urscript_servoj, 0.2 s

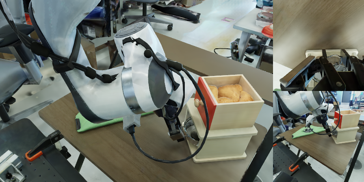R joints 7 34 -19 -125 -46 178 78, 599 -94 53, 30 -24 -92, 63 78 1, 36. Camera 217 -325 557, 53 56 -63, 73 -69 0
servoj([0.1255, 0.5986, -0.3349, -2.1889, -0.8071, 3.1051, 1.3624])
rq_move(152)

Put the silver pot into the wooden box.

servoj([0.0715, 0.6683, -0.2769, -2.1050, -0.7749, 3.0758, 1.3216])
rq_move(254)
